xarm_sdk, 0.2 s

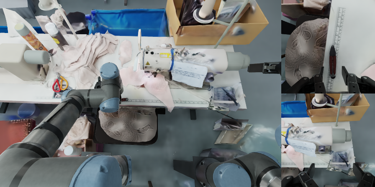R 377 -360 427, 49 0 -87, 1 -100 0, 88. L 385 198 56, 0 0 -100, 99 15 0, 44. Camera 75 52 911, 37 2 -93, 4 -100 -1
right.set_servo_cartesian([377.1, -360.1, 427.0, 179.8, -29.0, 0.5])
right.set_gripper_position(850)
left.set_servo_cartesian([384.7, 198.3, 56.5, -179.9, -0.2, 98.9])
left.set_gripper_position(429)

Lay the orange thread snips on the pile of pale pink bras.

left.set_servo_cartesian([385.8, 198.4, 45.8, -179.9, -0.2, 98.9])
left.set_gripper_position(434)
